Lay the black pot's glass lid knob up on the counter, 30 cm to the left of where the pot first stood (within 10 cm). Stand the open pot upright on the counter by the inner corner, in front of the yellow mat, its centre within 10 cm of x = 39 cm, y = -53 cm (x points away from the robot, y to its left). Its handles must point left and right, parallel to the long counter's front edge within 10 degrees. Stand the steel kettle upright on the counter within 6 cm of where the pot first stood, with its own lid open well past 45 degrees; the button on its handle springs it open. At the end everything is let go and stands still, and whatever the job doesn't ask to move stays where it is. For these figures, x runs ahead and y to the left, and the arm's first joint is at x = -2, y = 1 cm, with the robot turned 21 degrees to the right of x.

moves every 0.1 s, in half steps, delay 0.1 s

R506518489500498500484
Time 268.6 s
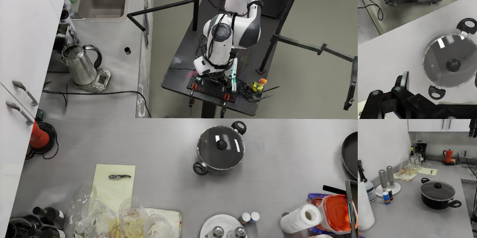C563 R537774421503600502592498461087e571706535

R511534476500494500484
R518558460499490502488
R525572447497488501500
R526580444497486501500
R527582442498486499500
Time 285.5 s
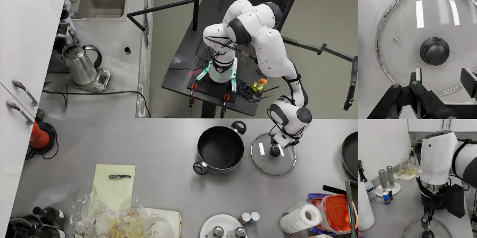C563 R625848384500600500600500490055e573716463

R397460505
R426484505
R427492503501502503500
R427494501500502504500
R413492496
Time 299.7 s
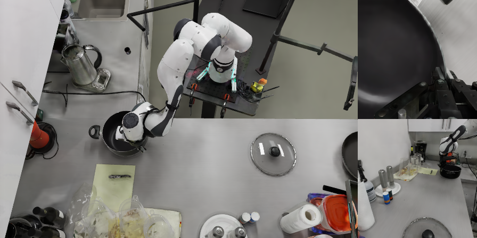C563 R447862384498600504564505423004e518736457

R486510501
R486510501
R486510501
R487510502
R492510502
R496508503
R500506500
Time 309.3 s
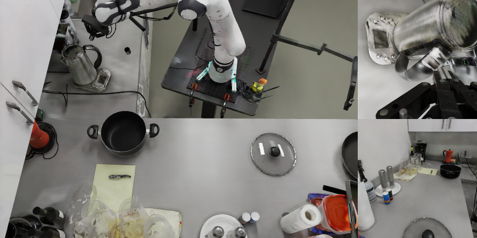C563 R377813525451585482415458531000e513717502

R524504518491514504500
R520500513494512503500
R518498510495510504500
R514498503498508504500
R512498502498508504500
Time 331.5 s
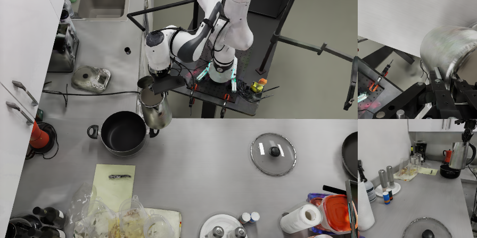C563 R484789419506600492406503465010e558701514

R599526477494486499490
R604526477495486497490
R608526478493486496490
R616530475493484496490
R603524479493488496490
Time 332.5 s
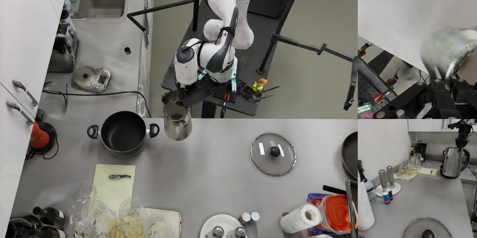C563 R511797409505600494414501449010e561701517

R606526481495488493490
R616530477495486493490
R601526483495490493490
R604528482495488493490
R604530482495488493490
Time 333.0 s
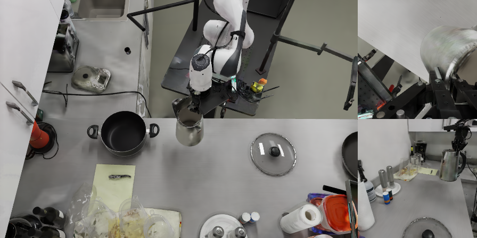C563 R527801404506600494419501441010e562701516

R612534479495486493490
R596530484496490491490
R598532483498490492490
R599534482498490492490
R608538478498488492490
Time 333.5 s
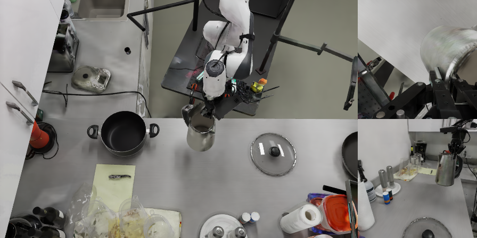C563 R539804400507600493424501435010e563701515

R594532483498490492490
R597536485499490493490
R598536483499488493490
R605538480499488493490
R588532485499490493490
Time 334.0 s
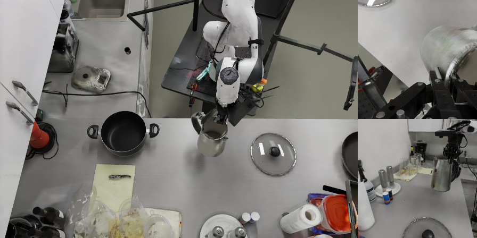C563 R554810395507600494431500428010e563701509

R577548490500494491490
R564564492500496491490
R554566493500496491490
R543572501499498493490
R535570508499500493490
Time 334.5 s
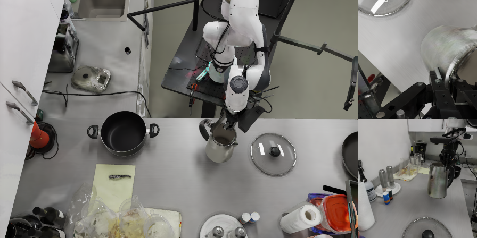C563 R562817391508600494434501425010e562701503

R529564514499500493490
R524552518501502494490
R523542520501502494490
R523534520499500493490
R523530520498500495490
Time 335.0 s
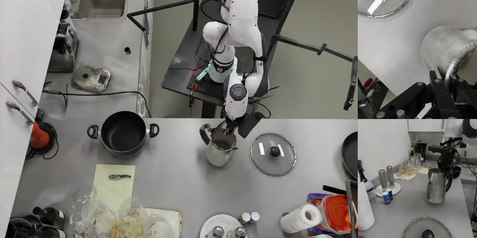C563 R563827390508600495434501425010e561702496

R524524522498500495490
R524522522
R523524524
R523526524
R523526524499500493490
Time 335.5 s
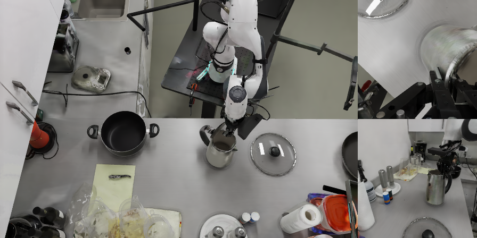C563 R563830390508599494434501425010e561702494

R523520524501500494490
R521516523
R521510523
R521508523
R521508523
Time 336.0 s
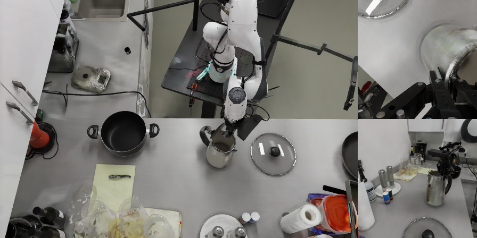C563 R564832390509599494434501425010e561702493

R521508523
R518508521
R513504518
R506502515
R502502513
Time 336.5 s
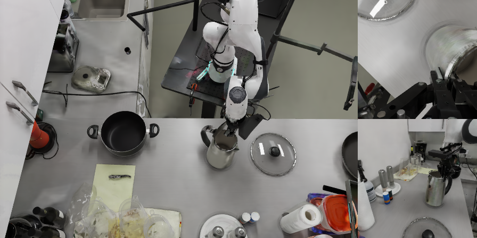C563 R566832391511599494434503425007e561702493

R501502510
R501502507
R500504504
R499502502
R497502501
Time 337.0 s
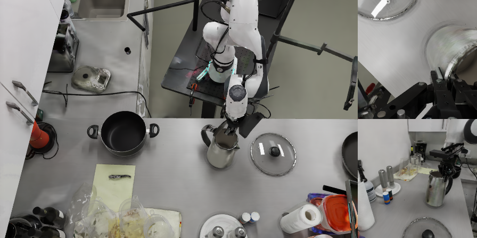C563 R566832393511599494434503425007e562702495

R497502501
hold
R497502501
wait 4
R497502501500500500533
R497502501500500500533
R499504502500500500531
R503506504502500501521
R504510505502500501512
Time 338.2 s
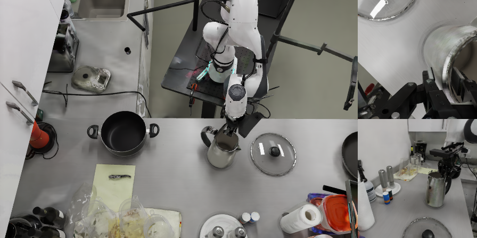C563 R566831392511599493434502425032e561702495

R504510505
R504510505
R503508504
R501508503
R500506500
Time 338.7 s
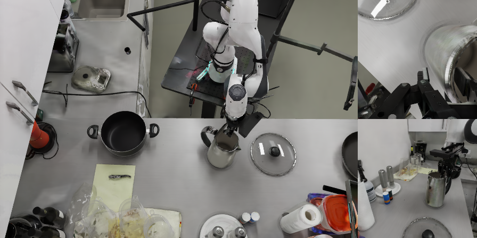C563 R566832393511599494434502425040e562702495

R498504499
R499504497
R499502497
R497480496
R497458496
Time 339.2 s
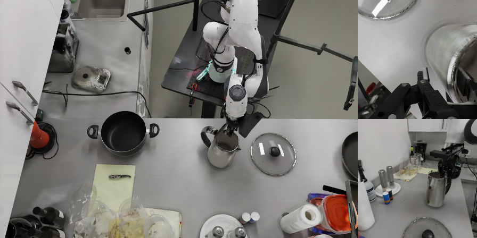C563 R566833393511599494434503425040e562702495

R497414496
R498376499
R497368501
R494378503
R492418507
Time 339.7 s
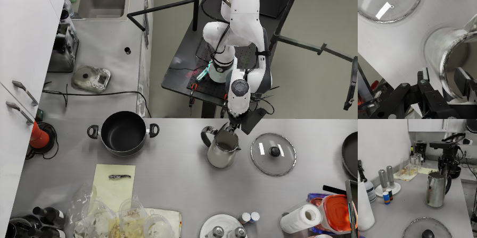C563 R567819392511599494434503425040e562701502

R492454507
R492478507
R491490504
R493490501
R496490498
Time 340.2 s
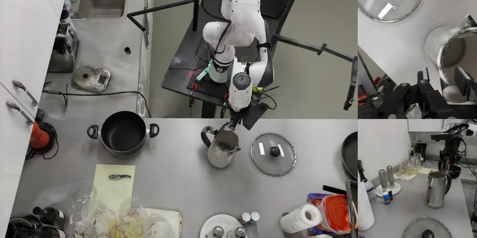C563 R566812393511599494434502425040e563701507

R501492498
R503496499
R502498501
hold
hold
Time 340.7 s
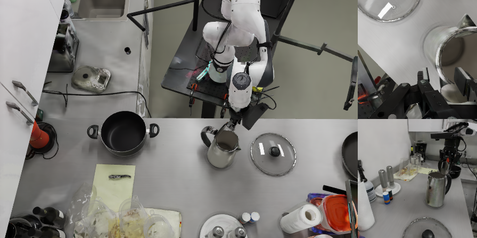C563 R566811393511599494434502425040e563701507

hold
hold
hold
hold
hold
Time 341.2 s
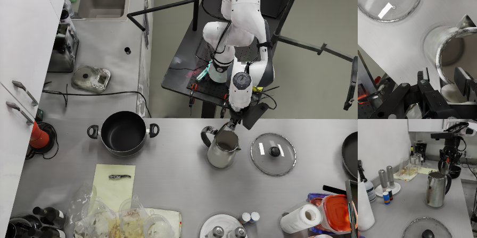C563 R566811393510599494434502425040e563701507

hold
hold
hold
hold
hold
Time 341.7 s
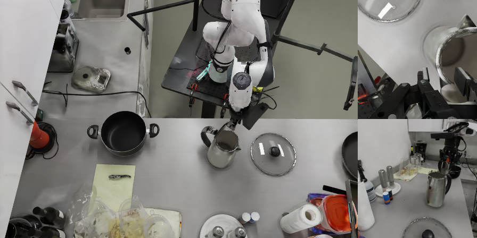C563 R566811393510599494434502425040e563701507

done
